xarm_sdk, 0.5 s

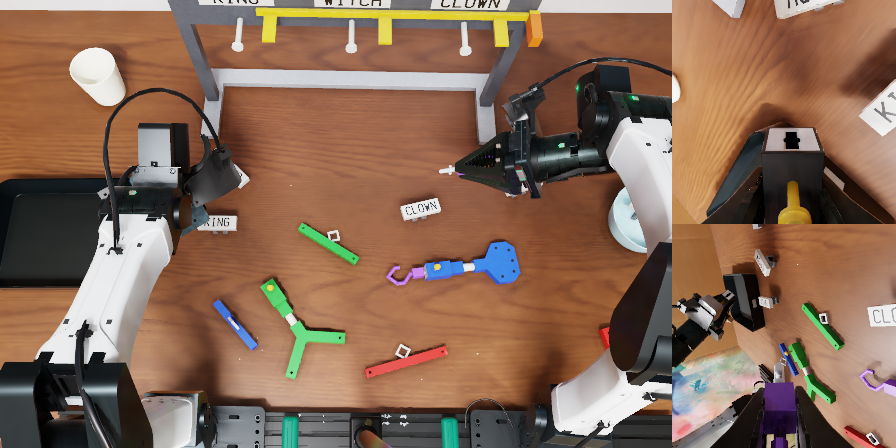R 343 -132 191, 7 88 -48, -12 -47 -88, 13. L 335 290 114, 45 24 -86, -72 -47 -51, 23. Camera 10 43 892, 34 1 -94, 1 -100 0
right.set_servo_cartesian([343.0, -131.6, 190.8, -118.5, 4.0, -7.0])
right.set_gripper_position(125)
left.set_servo_cartesian([334.7, 290.3, 114.0, -149.5, -2.2, -58.3])
left.set_gripper_position(217)

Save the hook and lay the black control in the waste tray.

right.set_servo_cartesian([343.0, -131.7, 190.9, -118.5, 3.9, -7.0])
right.set_gripper_position(0)
left.set_servo_cartesian([333.2, 351.6, 108.4, -164.4, -4.3, -51.8])
left.set_gripper_position(61)
